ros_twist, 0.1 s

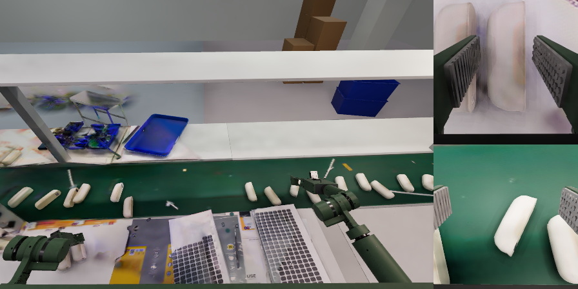R 676 -420 136, 75 -1 -66, -2 -100 0, 85. L 402 576 52, 34 24 -91, 58 -82 0, 46. Base. Camera 110 -1 874, 74 -1 -67, -1 -100 1

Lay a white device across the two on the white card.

right_twist: {linear: {x: 0.000, y: 0.000, z: 0.000}, angular: {x: 0.00, y: 0.00, z: 0.00}}
right_gripper: {position: 0.085}
left_twist: {linear: {x: 0.112, y: -0.085, z: 0.191}, angular: {x: 0.00, y: 0.00, z: 0.00}}
left_gripper: {position: 0.047}
cmd_vel: {linear: {x: 0.000, y: 0.000}, angular: {z: 0.00}}
